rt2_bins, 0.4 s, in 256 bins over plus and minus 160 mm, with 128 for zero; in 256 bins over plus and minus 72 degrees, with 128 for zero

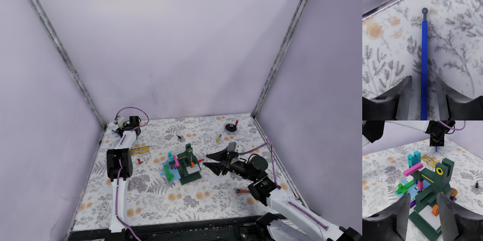R 252 -82 261, 48 87 8, 88 -48 0, 39. L 628 407 29, 48 73 -48, 84 -54 0, 34. Camera -95 53 879, 70 -5 -72, -9 -100 -2

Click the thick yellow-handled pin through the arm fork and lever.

0 128 128 128 128 128 128 141 130 133 122 128 128 128 156
